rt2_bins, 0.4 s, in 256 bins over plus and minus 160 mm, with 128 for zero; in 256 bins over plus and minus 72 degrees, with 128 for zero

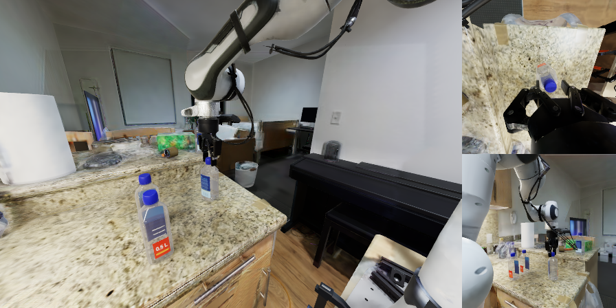R 583 113 167, 0 0 -100, -100 -2 0, 60. Camera 98 362 363, 77 -56 -29, -58 -81 2

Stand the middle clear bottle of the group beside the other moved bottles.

0 128 128 128 128 128 128 196
